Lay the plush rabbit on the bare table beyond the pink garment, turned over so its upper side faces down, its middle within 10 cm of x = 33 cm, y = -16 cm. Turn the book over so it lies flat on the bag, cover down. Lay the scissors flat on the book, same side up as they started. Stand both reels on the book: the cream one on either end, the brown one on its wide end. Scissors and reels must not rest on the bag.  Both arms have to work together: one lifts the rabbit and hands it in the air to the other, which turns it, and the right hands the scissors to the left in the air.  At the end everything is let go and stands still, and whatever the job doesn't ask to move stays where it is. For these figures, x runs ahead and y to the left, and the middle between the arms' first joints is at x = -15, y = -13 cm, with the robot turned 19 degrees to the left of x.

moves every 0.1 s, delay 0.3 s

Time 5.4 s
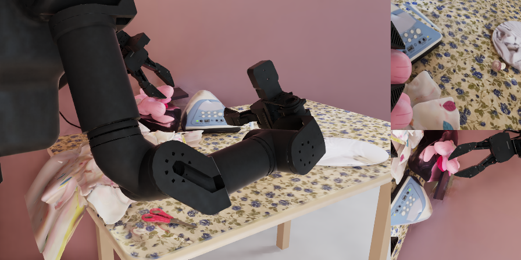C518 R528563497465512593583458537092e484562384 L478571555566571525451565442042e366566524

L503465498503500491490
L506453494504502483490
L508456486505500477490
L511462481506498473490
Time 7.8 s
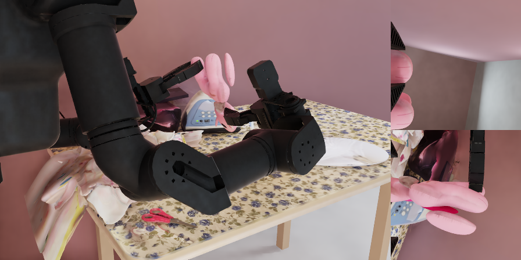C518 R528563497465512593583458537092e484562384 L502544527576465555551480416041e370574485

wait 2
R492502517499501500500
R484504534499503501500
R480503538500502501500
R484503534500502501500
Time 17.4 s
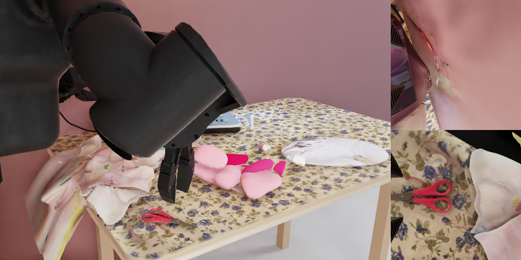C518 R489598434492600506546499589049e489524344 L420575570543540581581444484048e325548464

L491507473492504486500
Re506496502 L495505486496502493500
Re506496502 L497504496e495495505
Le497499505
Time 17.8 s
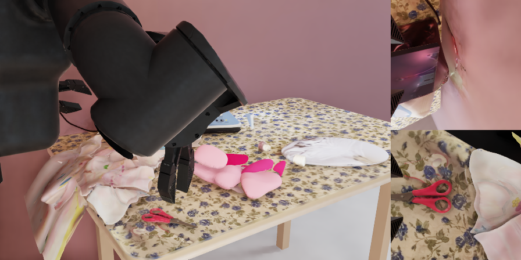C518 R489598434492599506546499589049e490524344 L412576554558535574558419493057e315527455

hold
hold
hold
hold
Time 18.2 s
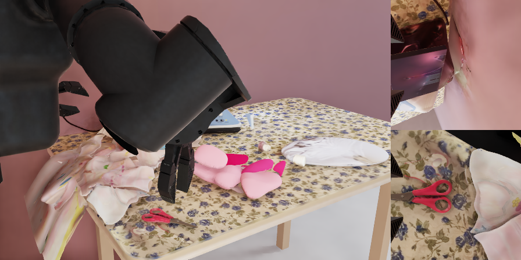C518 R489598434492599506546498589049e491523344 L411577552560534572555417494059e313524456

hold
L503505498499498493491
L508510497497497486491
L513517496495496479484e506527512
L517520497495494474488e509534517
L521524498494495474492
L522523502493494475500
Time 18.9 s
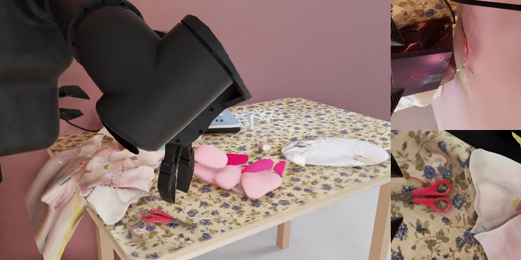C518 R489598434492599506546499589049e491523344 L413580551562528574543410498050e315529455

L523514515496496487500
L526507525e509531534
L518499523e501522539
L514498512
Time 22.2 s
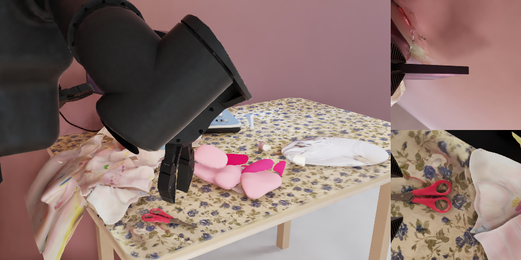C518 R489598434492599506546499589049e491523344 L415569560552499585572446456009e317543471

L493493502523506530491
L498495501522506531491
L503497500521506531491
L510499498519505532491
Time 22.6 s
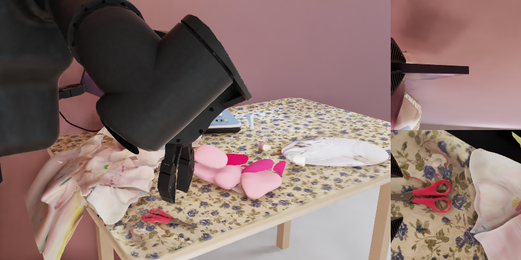C518 R489598434492599506546499589049e491523344 L409568562558496581581502442009e311534472

L516502497518503532491
L523504496518501530491
L528507495517500530491
L533508493515499526491
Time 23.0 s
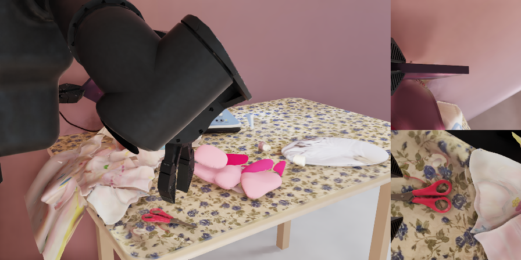C518 R489598434492599506546499589049e491523344 L408572563562505579562559448009e307527473

L536508492514499523491
L538512491513499520491
L538512490513499518491
L533514490510500515491
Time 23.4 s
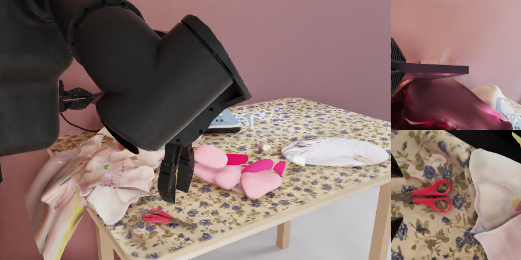C518 R489598434492599506546499589049e491523344 L414578564553512584526592471009e310533472

L529512490508501512491
L520507493504502506491
L514504493500503500491
L509500495500503500491
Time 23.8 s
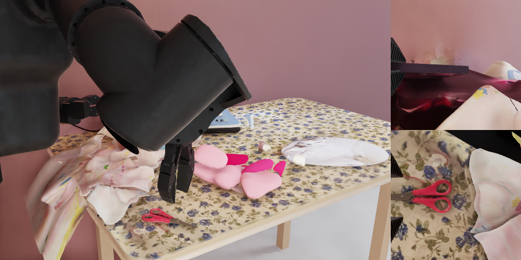C518 R489598434492599506546499589049e491523344 L423582563544509589499600490009e320548474

L509499495499503500491
L509499495499503499491
L509498495500504499491
L506499497
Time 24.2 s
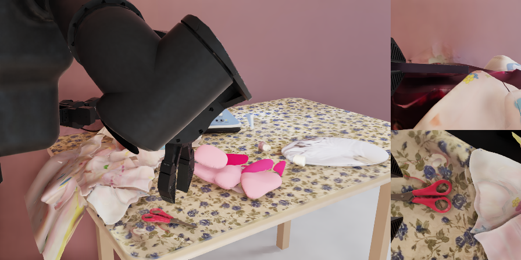C518 R489598434492599506546498589049e491523344 L425584563543509590495600492009e324552474

L503499498
L502500499
L502500499
hold
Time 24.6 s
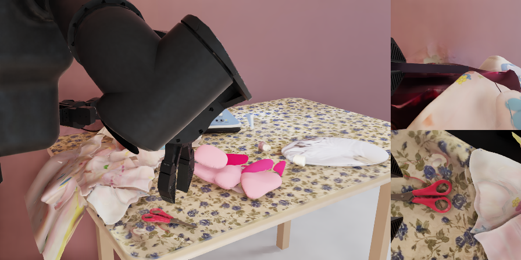C518 R489598434492599506546498589049e491523344 L427584562546509589496600492009e323552475

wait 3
R498516501499500500500 L500507500
R495533502498501499500 L500514500
R495534500 L499514500
R495527501499499500500 L499510501
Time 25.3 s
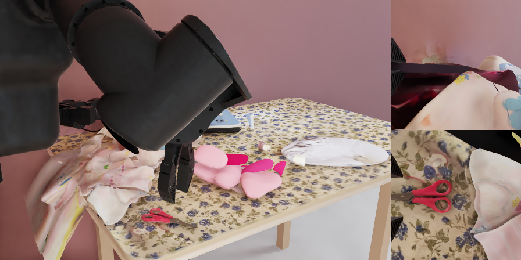C518 R489599435492600506546498589049e491523345 L428584562546509588496600492009e323552475

R498518501 L499507501499499500523
R498512501 L498506501499499501523e499501507
R500506501 L498504500500499501519e498501508
R500502501 L500502499500500500508
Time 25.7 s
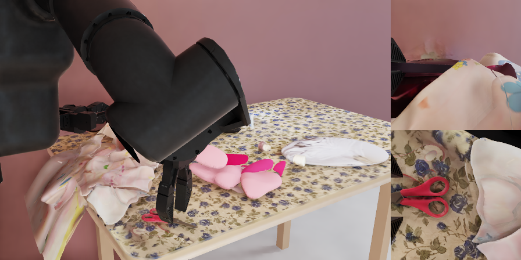C518 R488611435493600504547500588049e492527347 L428587562547508588496600493010e324553475

L496502491
L491501484
Re495505500 L489501480
Re495506500 L489501479
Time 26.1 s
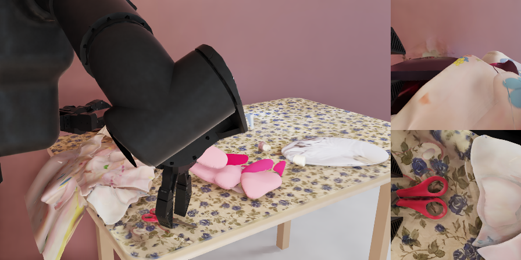C518 R487613435493600504547500588049e492529348 L427588561546508588496600493031e324553476

L493502487
L497503495
hold
hold
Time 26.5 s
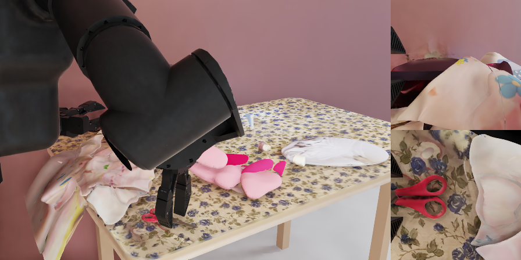C518 R487613435493600504547499589049e491530348 L424588554546508588496600493031e321549473

hold
hold
hold
hold
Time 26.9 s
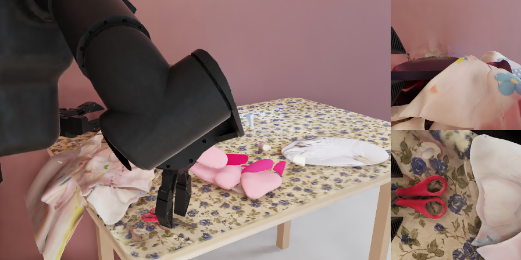C518 R487613435493600504546500589049e490530348 L424588554546508588496600493031e321548472

R500500500500500500460 L494490499493503499500
R500500500500500500460 L489480498486505498500
R500500500500500500461 L508465491483508497500
R500500500500500500476 L529460481480510497500
R505492503500500500476 L545464477483512494500
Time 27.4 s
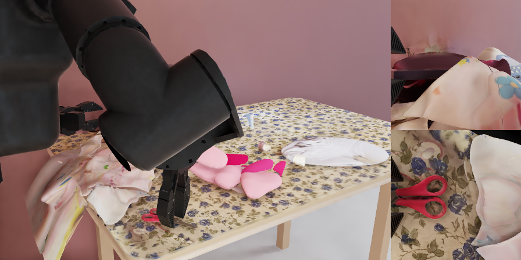C518 R487613435493600504546500589032e490530348 L422587553548516586497599484031e318545474

R510484506500500500476 L552473476485513491500
R520471519504498497490 L556480476486514490500
R527462529507496495490 L558481477487514490500e528534508
R527462543511494493490 L558483478488513490512e535536505
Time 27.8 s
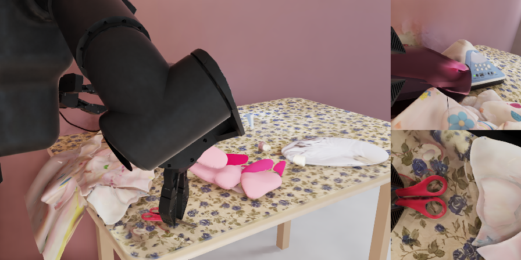C518 R488612435492600503547501589025e491530348 L434575545562535571497591458031e314542481

R525465553513493492490 L557485480489512489512
R520469558513493493490 L557487479490512489521
R519471561514493493490 L557488480490512489516
R518472562514493492490e516518533 L558490479490511490523
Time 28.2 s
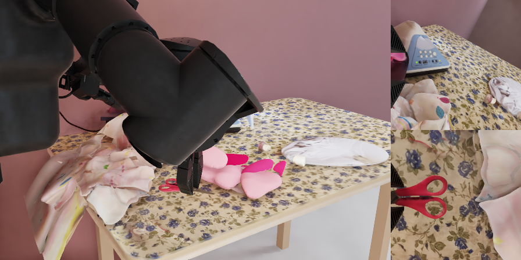C518 R497598448499599514540488591025e496530352 L458569534579538548498580440037e326556485

R518474562513493492490e516516535 L557491481491510490516e548524509
R517474562513492493490 L549492482493508492522
R517474562513492494490 L538495488495505494516
R518475561513493494490 L521497492497503497510
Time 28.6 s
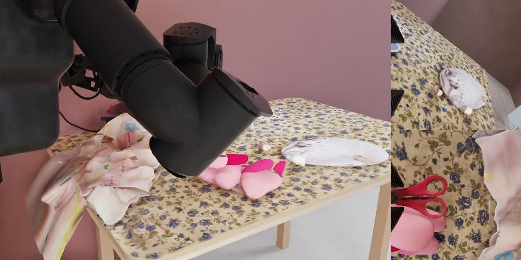C518 R505587472506595532529468590025e501539364 L482565524591531528498569428061e343567489

R518475562512494494490 L506500500e503500517
R518475561512494494490 Le497499519
R518474561512493494490
R516479549510494495490 L501498499
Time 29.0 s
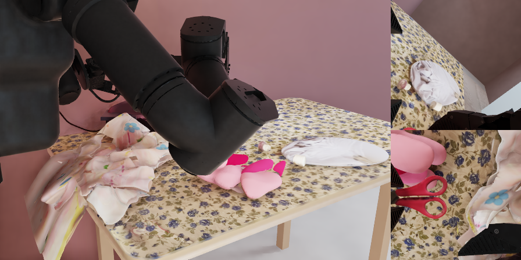C518 R512578497510587549516450585025e505544379 L494563519594526520498564423079e354571491

R513482540508495496490
R507490521504498498490 Le498499509
R502495507 Le498499509
R499499502
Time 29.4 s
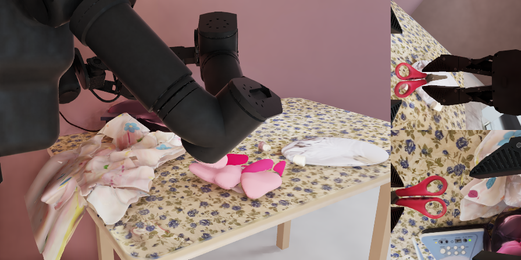C518 R518569519511577563504437577025e509546393 L494563519594526520498564423079e353571495

R499499502
hold
hold
hold
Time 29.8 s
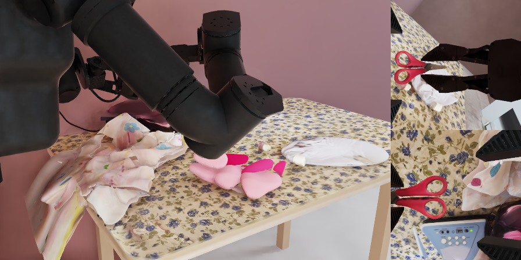C518 R520568522512576564502435576025e509546396 L495563519594526520498564423079e353571496

hold
hold
hold
L517505504500500501500
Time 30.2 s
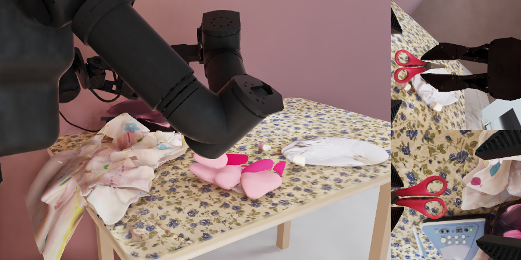C518 R520567523512576565502435576025e509546396 L495563519594526520498564423079e355571497

L535509507499499503500
L537510508499498503500
L531508505e530502516
L520508504e517499518
L513505504
L507503502500500500460
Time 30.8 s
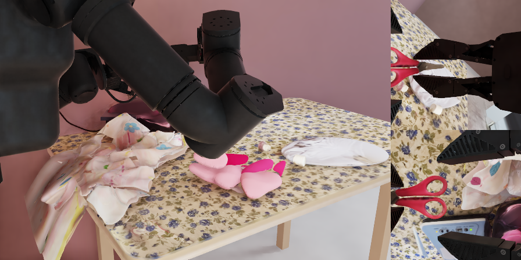C518 R520567523512575565502435576025e509546396 L506566522593529521498563422079e366573499

L503501500500500500460
L501501500500500500460e500498511
L500500500500500500460e499497514
L500500500501500501460
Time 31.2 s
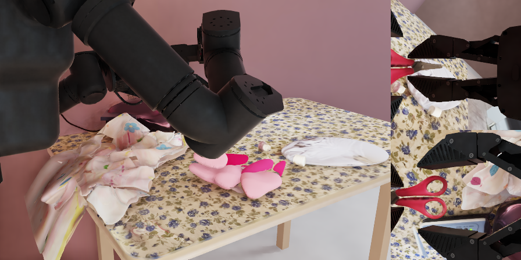C518 R520567523512575565502435576025e509546396 L511568523593529521497563423063e370573503

L500500500500500500460
hold
hold
hold
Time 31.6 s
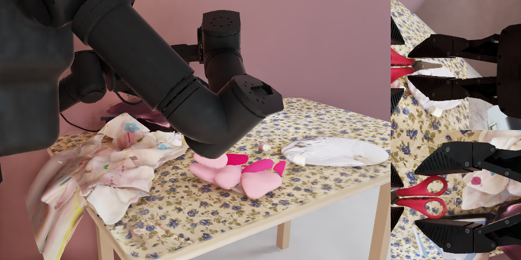C518 R520567523512575565503435576025e509546396 L511568523593530521497564423054e370573506

hold
hold
hold
hold
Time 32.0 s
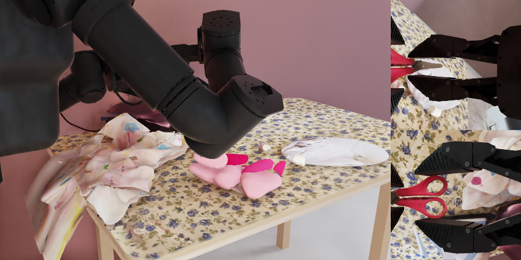C518 R520567523512575565503435576025e509546396 L511568523593529521497563422054e370573506

R499500499500499500525
R499500499500499500525
R500500500500500500521
R503501500500501500509
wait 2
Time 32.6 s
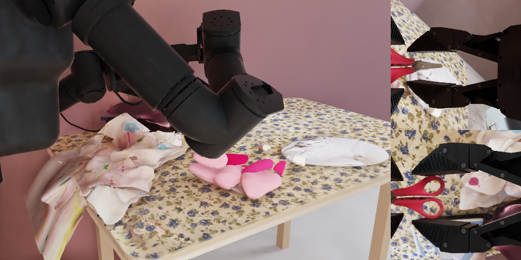C518 R519567523511575565502435576043e510546396 L511568523593529521497563423054e370573506

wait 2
R499492493
R498483486
R497470484496498506500
R495464486493497513500 Le500498508
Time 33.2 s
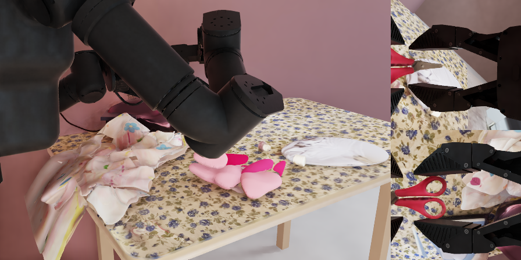C518 R519567522511576565502435576048e510546396 L511568523593529521497563423054e370573507

R502462516491500517500 L491497498e492497509
R503471542487501521500 L483493495
R504481558487504520500 L465495505493494499490
R510489560486508517500e507453576 L450498517486487498490
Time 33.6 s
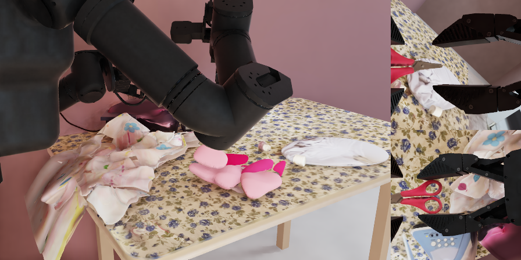C518 R517557517498582557509443582048e513541400 L510568523593529521498563422054e368572507

R516504552485512512500e503450564 L448503531485484498490
R528511545484515506500 L452508539485485498490
R535525526485516500500 L454511546486485498490
R543533509485517494500 L455512548488485498490
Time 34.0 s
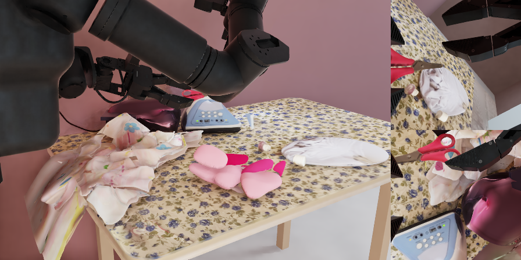C518 R519553538477588541530467589048e515530431 L495566527591530528508553416054e357571501

R545538490486515490500e497481514 L455512548488485499490e481492481
R542536479488511487500e503489502 L455512548488486499490e485493486
R545536467488508485500 L454510548489486498490
R542535463490506485500 L453511547489485498490
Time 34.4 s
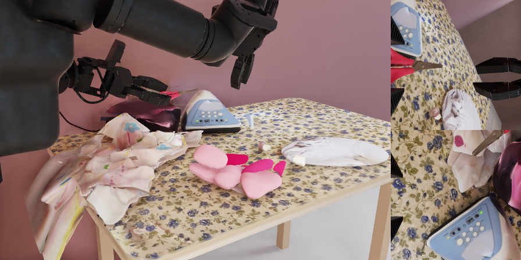C518 R534565547486596526551485585048e512517447 L477570544585534539527535410054e347569488

R538535461491504486500 L452511544489485499490e493496492
R536536459491503487500 L451510543489486499490e492496500
R535535458492502487500 L449508542490486500490
R534535457493501486500 L447508540489485499490
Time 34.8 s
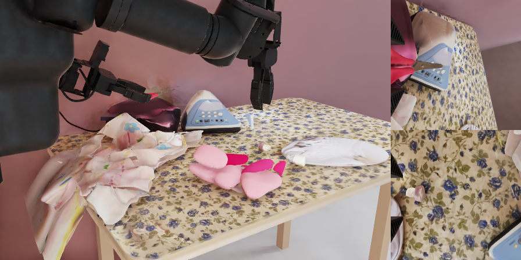C518 R552579534509599511557485581048e514518444 L459575563578540549546518413054e344567481

R528530463494500489500 L456504532491487499490e498499502
R521524469495499492500 L464503526494490499490e493498508
R512512484497500496500 L480502514497495500490
R503505493 L493502504
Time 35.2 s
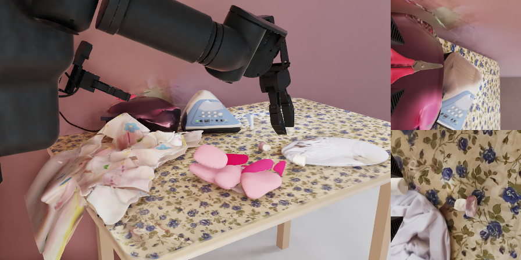C518 R566593518529596501556482581048e517523436 L439579578568548556562503422054e344567480

L501500500
hold
hold
hold
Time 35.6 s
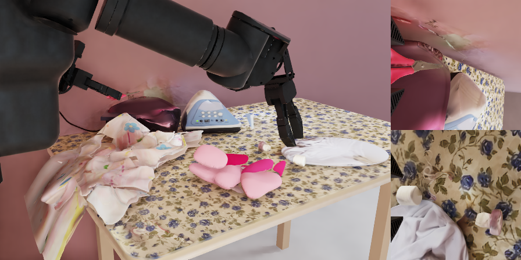C518 R571597512533594498555482581048e518525432 L432580583564550558567500426054e343566481

hold
hold
hold
R505515499500501499500 L497506499
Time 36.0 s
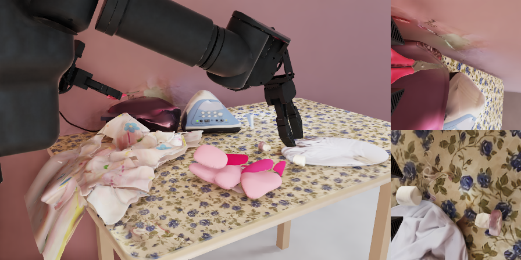C518 R570597512533594498555482581048e517526432 L432580583564550558567500426054e342566481

R510532498500503499500 L495512499500498500490
R508537496 L494516497
R506530496 L496514496e480489500
R505519498 L496511497500499501490e477488505
R502514498 L495510498
R500507500 L500505497499500500520
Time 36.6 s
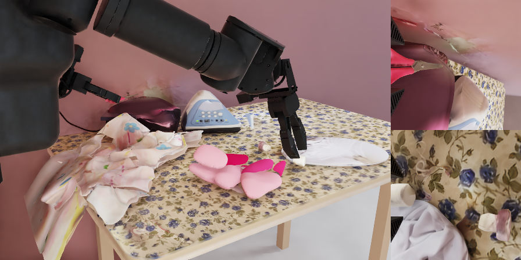C518 R574607512535594497557481580048e515528436 L430583583563549560569499427054e341565478

R499504500 L500502498499500500520
R498502501 L500501499500500500517e495498502
R499502500 L500500500500500500507e495498502
R499502500 L500502499
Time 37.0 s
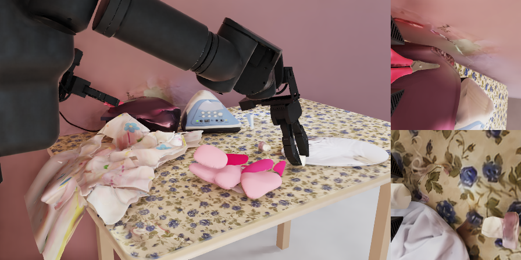C518 R576611511534594497557482580048e513529438 L429586583562550560570500428060e336563479

hold
hold
hold
hold
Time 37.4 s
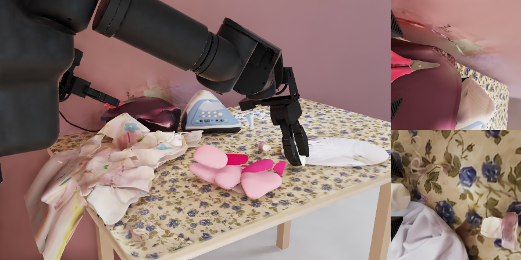C518 R576611511534594497557482580048e513529438 L429586583562550560570500428072e335562480

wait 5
R500500500501500500460 L498492497
R500499500501500500460 L495484495
R501499499500501500462 L491476491505500498500e479483491
R501499500500501500470 L489474485509501497500e468472481
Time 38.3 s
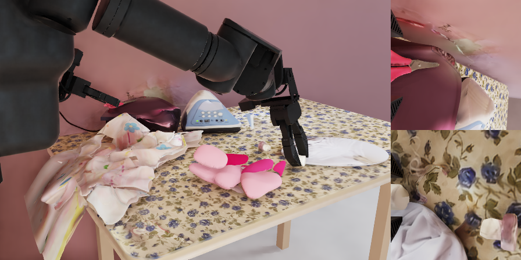C518 R575612511534594497557482580043e513529438 L429586582562550560570500428072e334561479

R499489499500500500470 L486490474509503498500
R497479498500500500470 L487499468509505496500
R496469493504491501490 L482507455502508496500e467448469
R495463489508483502490 L475508450498510497500e464440477
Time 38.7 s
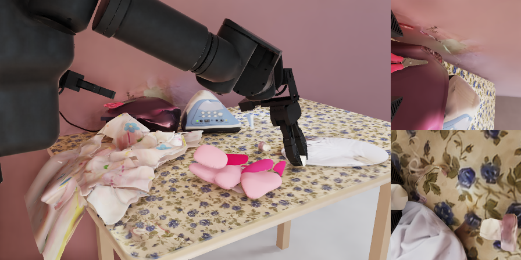C518 R575611511534594497557482580031e514529436 L426576577565542563569504427072e326554474

R493465474513479505490 L475505457496509499500
R486467470517477508490 L477502468495507501500
R483469464519480509490 L488498485498503501500e482468507
R478470467522483510490 L495499497e482478519
